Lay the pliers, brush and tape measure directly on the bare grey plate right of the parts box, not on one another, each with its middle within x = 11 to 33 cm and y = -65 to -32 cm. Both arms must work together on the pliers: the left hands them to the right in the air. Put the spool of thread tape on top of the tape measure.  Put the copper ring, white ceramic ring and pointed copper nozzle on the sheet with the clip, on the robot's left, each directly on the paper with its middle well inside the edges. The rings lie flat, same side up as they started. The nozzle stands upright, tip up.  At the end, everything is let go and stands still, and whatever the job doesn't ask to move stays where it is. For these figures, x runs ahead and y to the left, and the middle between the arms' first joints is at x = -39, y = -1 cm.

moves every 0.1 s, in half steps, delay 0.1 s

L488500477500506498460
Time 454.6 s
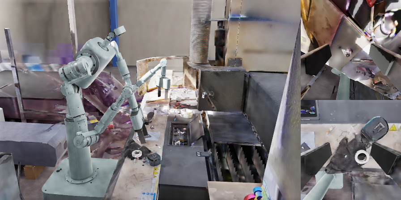C519 R489673593528596500490502401088e415665582 L524681794498600498557500418088e460659789

R498506510 L476498455501512494460
R498506510 L460500425502518490468
R499504506 L449502406502524488487e447526488
R497504504 L442502393502528488494e444526495
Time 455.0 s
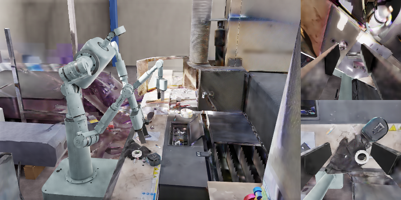C519 R489672593528596499490502401088e415665582 L518681782504600500548498412045e453662784

R497502505 L438502390504530489500
R499502504 L437500386504530489500
L437500386502530488500
L437500386503530486500e469512500
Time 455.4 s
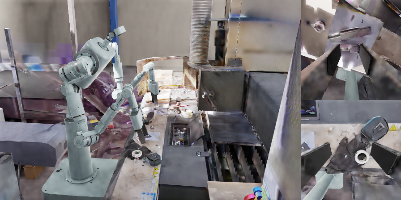C519 R489673593528596500490502401088e415665582 L505681759512599501528498404043e442667781

L437502386503530486500e481508504
L439502388505530487500
L439500386504530489500
L445508395502528488500
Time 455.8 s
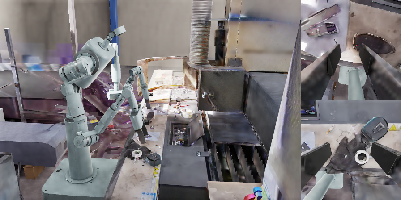C519 R489673593528596500490502401088e415665582 L492681735522598500507499400042e436668779

L453518409502526488500
L472532446503514495500
L491540476
L500524492
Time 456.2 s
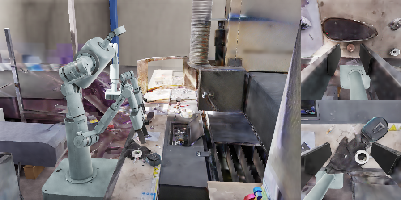C519 R489673593528596500490502401088e415665582 L485686719527596498493500400042e432669776

L500506498
hold
hold
L504520501499500506500
L505540503499500514500
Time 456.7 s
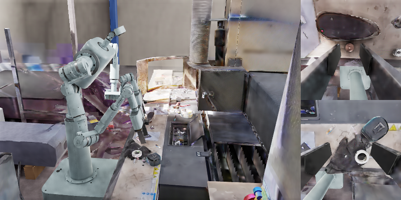C519 R489673593528596500490502401088e415665582 L485689719526596498493500400042e431669777

L505540505502500511500
L506530501
L502516500
L500504502
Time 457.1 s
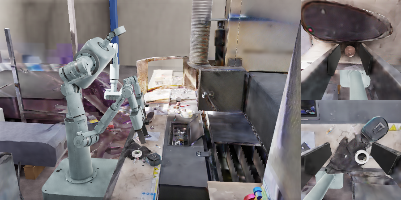C519 R489673593528596500490502401088e415665582 L486695719521598499493500400042e431670779

hold
hold
hold
L500500500500500500470
L500500500500500500470
